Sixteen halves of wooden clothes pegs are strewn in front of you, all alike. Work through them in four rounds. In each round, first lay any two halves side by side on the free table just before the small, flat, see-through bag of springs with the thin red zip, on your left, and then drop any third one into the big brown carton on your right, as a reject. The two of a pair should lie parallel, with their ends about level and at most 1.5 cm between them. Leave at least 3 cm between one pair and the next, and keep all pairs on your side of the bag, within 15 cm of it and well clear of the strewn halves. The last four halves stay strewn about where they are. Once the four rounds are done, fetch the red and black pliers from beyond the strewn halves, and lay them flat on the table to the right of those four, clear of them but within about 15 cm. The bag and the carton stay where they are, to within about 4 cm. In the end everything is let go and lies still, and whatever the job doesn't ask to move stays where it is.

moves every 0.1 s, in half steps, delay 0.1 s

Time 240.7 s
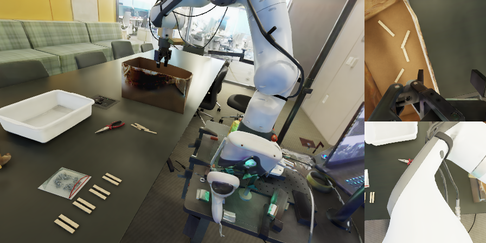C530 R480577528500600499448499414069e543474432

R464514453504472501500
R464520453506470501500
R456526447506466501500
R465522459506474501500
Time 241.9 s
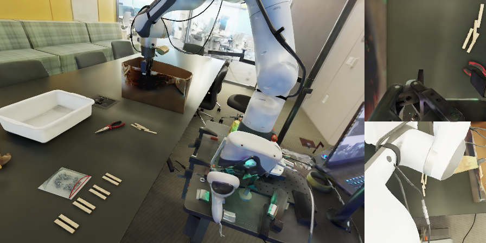C530 R461589500500600498486498401069e539472425

R458548471506470501500
R456550472506468501500
R450556465504466501500
R457548476504472501500
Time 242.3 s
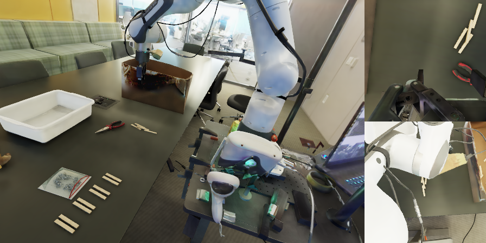C530 R455594492500600498500498400069e536474423

R455550474504472501500
R450552473507470502500
R444558466507466502500
R453550476507472502500
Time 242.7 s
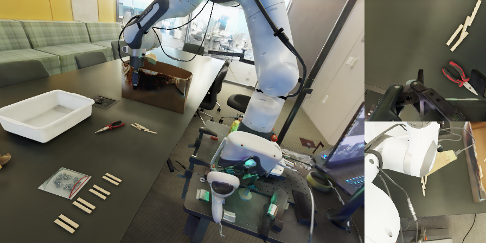C530 R449600484500600498514498401069e533476423

R452552473504472501500
R448554472504470501500
R440556465505466503500
R445548478505472503500
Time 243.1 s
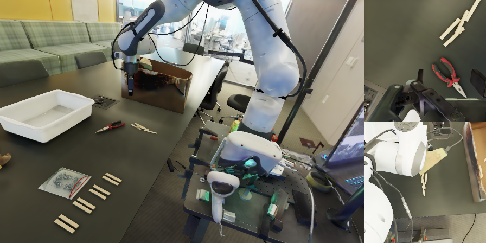C530 R444606475500600498527498404069e530479422

R443552477505472503500
R440554475505470503500
R435558469505468503500
R441550479505474503500
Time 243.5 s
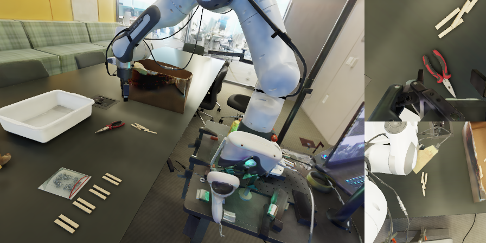C530 R438612467500600498540498408069e527482421

R439556478505474503500
R439562476505470503500
R436566474505468503500
R445556485503476503500
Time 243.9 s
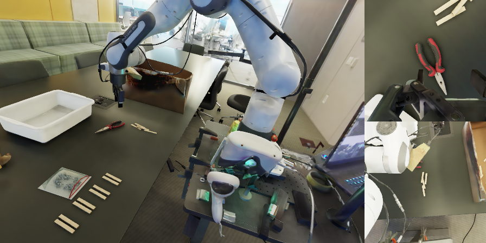C530 R433618459501600498551498414069e523487420

R449556492503474505500
R454554499503472505500
R457554502503472505500
R464546505503478503500
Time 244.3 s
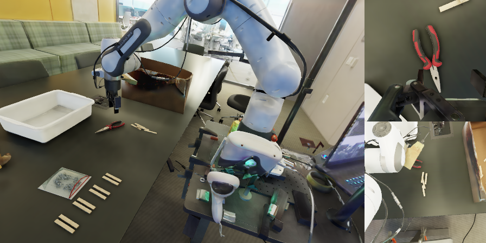C530 R428624454501600498562498421069e519492419

R467544510503476503500
R470540513503476503500
R473538517503476505500
R473536517503478505500
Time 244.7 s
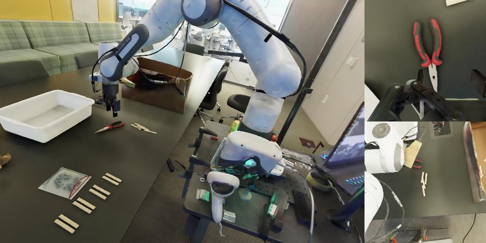C530 R427628452501600498570498428069e518495420

R476534518503478505500
R478534520501478506500
R478532520501482504500
R480530521501488504500
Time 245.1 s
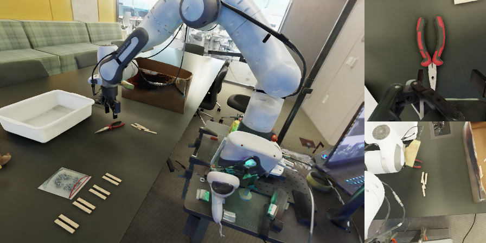C530 R426631452501600499577499436069e517497420

R480528521501492504500
R480524519501494504500
R480520519501496506500
R482518519501498506500
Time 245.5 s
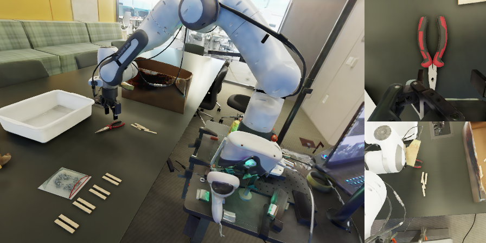C530 R426633452501600499578498438069e516499421

R482518519
R484518518
R485516516
R488512511
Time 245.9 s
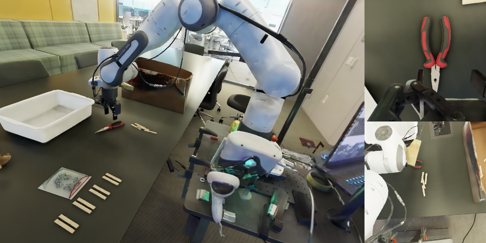C530 R425634453500600499579500438069e516500422

R491506506
R494500501
hold
R501496498
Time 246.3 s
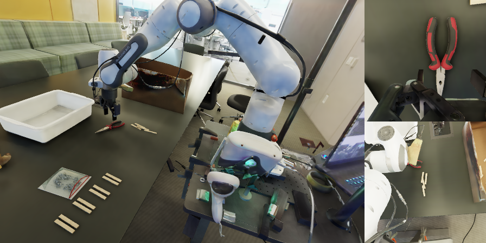C530 R424635455498600499579501439069e516502423

R503498497
R506498499
R506498499
R506498499
R506498499
R506498499
R506498499
R506498499
R506498499
R504498499
R504496499
R502496500
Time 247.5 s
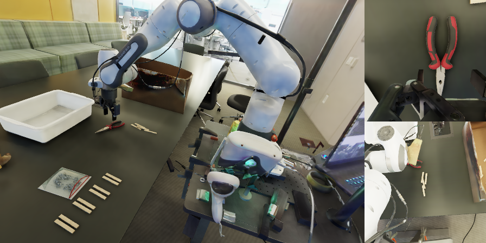C530 R424635454498600499579501439069e516502423

R502496500
R502496500
R502510501
R500526502
R500546502501498498500
R497560505
R493562506
R485562508
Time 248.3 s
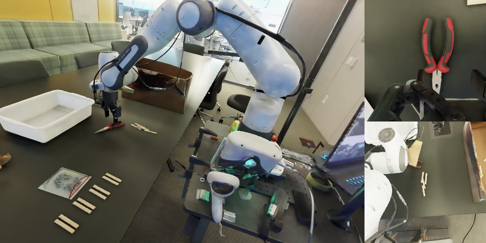C530 R426639454500600499579499439069e515503423

R480554509
R476548512
R476542512
R476540512
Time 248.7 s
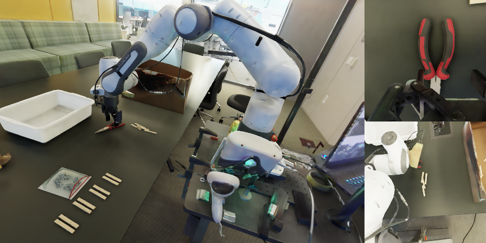C530 R427645453501600499580498439069e514507423

R476536510
R478534510
R478532510
R478530510
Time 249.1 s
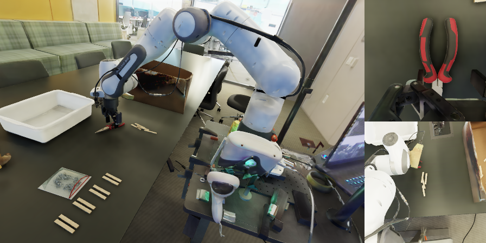C530 R426647454501600499580498439069e514509424

R480528511
R480526511
R480524511
R480520509
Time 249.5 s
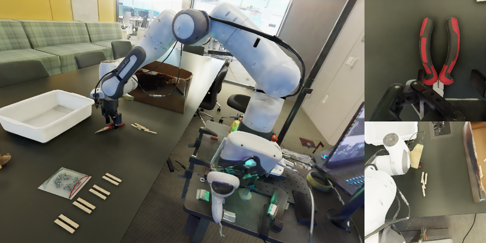C530 R426649454501600499580498439069e513511424

R480520509
R480518509
R482518509
R483518508
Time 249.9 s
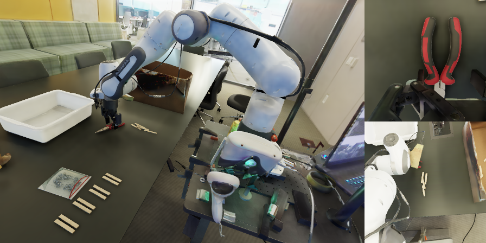C530 R425649454501600499580499439069e513511424

R489514505
R493508504
R496502501
hold
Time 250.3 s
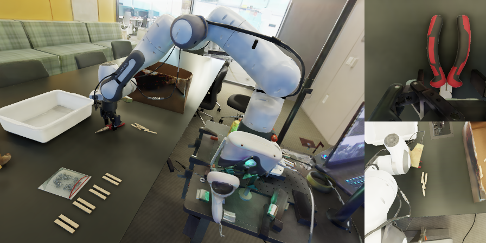C530 R424652455499600500580500439069e512514424

R502494500
R504496499
R504496499
R504496499
R504496499
R504496499
R504496499
R504496499
R506496499
R504496499
R506496499
R504496499
R506496499
R506498499
R505498497
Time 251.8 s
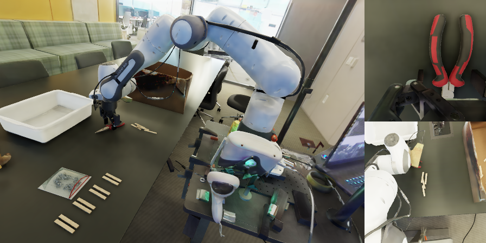C530 R423651455499600500580501439069e512515424

R504500499
hold
hold
hold
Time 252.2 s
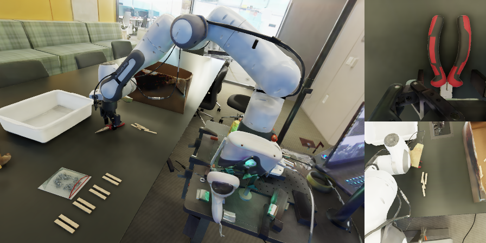C530 R424651455499600500580500440069e512514424

hold
R500500500498500500460
R500500500498500500460
R500500500498500500460
R500500498498500500460
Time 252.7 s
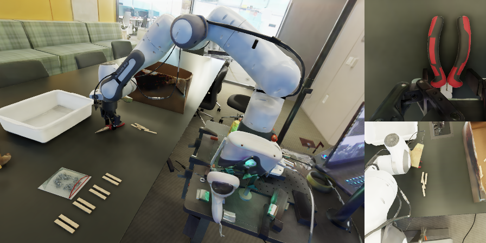C530 R424651455499600500580500439052e512514424

R499500496498498500460
R499498496498498500460
R499492496498500500460
R499484496498500500460
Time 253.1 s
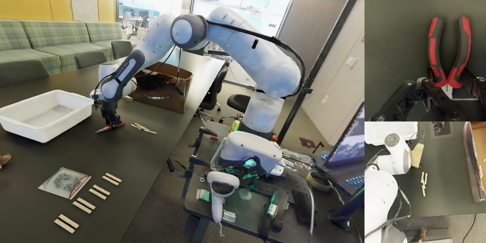C530 R424651455499600500580500440045e513514424

R499470496
R500456498
R500442498
R501436498
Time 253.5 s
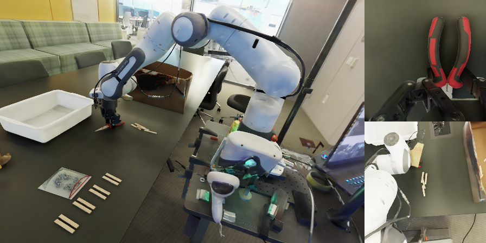C530 R424648455499600499580500440045e513512424

R503440497
R503446497
R505460497
R505470497
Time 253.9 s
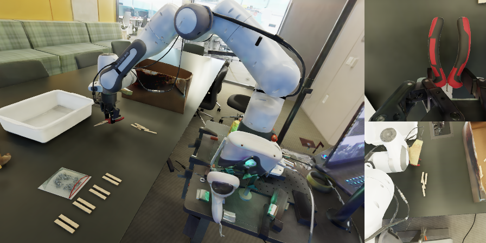C530 R423640455499600499580500440045e514506424

R503482497
R503490497
R501494498
R500494498
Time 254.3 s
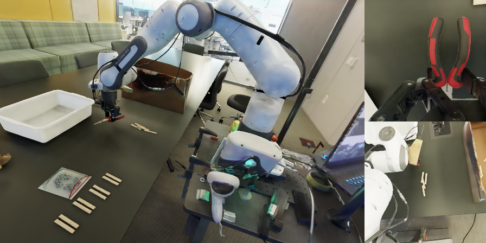C530 R424638455499600499580500440045e515504423

R498494499
R498494500
R498494500
R498496500
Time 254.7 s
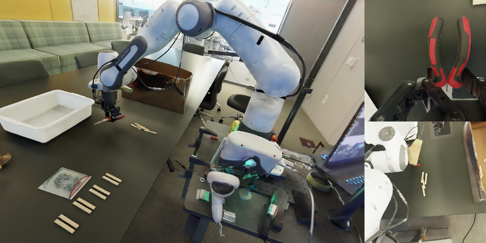C530 R424638455499600499580500440045e515504423

hold
hold
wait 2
R509492504500516500490
R516482508500532500490
